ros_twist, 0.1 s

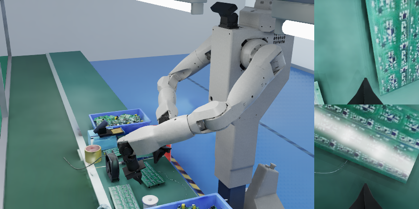R 485 -2 36, 37 18 -91, 45 -90 1, 0. L 624 143 30, -33 -2 -94, -94 10 32, 0. Base. Camera 1113 1551 961, -36 -87 -34, -93 38 0

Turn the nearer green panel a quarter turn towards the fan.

right_twist: {linear: {x: 0.015, y: -0.033, z: -0.060}, angular: {x: -0.06, y: 0.01, z: -0.03}}
right_gripper: {position: 0.000}
left_twist: {linear: {x: -0.022, y: -0.003, z: -0.058}, angular: {x: 0.00, y: 0.00, z: 0.00}}
left_gripper: {position: 0.000}
cmd_vel: {linear: {x: 0.000, y: 0.000}, angular: {z: 0.00}}
